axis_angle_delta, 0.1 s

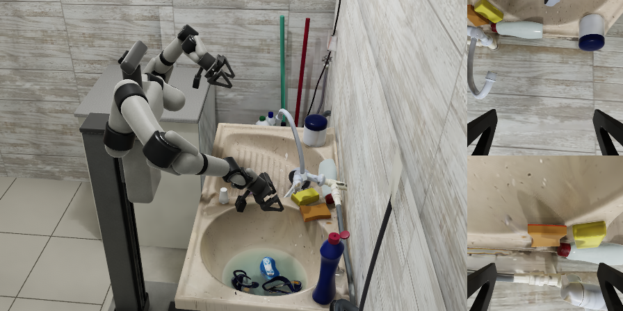R 467 -104 86, 66 22 -72, -30 95 1, 89. L 276 245 354, 78 -4 -63, 1 100 -4, 89. Camera 450 -1479 1204, -8 82 -56, 100 9 0

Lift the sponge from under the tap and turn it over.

right position: 1.6 1.1 -1.4; rotation: 0.31 -0.95 -0.01 6.2; gripper: 8.1
